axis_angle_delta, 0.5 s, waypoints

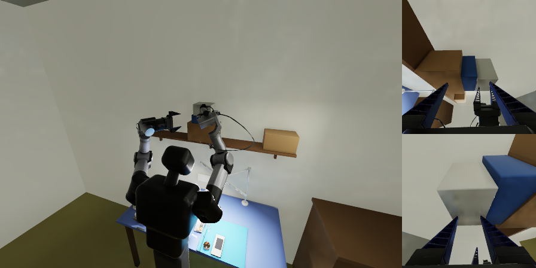R 523 6 912, 91 42 0, 0 0 -100, 55. L 475 171 834, 91 -42 0, 1 0 100, 103. Camera -552 -384 1150, 88 32 -35, 34 -94 0

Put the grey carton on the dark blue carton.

right position: 0.5 0.0 0.0; rotation: 0.70 0.58 -0.41 0.1; gripper: 5.5
left position: 0.0 0.0 0.0; gripper: 10.3
